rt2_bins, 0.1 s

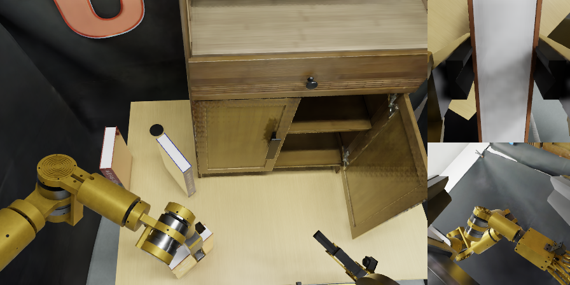R 151 -272 444, 52 68 51, 58 15 -80, 79. L 190 61 222, 0 1 -100, -77 -64 -1, 37. Camera 6 -2 1251, 46 -2 -89, -4 -100 0

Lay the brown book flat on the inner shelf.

0 132 139 130 137 132 130 30 128 128 128 128 128 128 255
